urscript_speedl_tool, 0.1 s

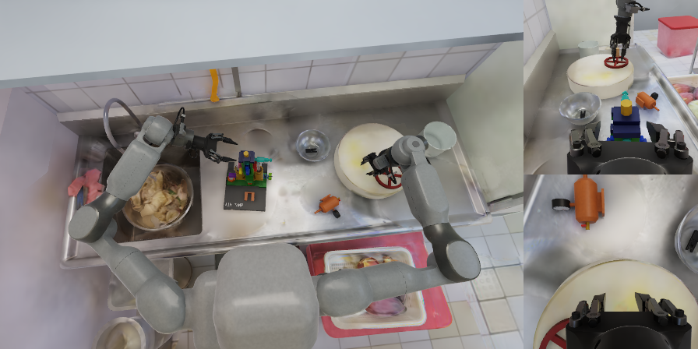R 435 1106 419, -10 98 14, -49 -18 85, 45. L -117 941 429, 86 51 -2, -4 2 -100, 68. Camera 1285, -1 94 34, 100 2 0

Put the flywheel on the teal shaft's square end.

speedl(in_tool([-0.213, -0.132, 0.075, 0.31, -0.49, -0.18]), a=5) # right
rq_move(123) # right
speedl(in_tool([0.000, 0.000, 0.000, 0.00, 0.00, 0.00]), a=5) # left
rq_move(60) # left
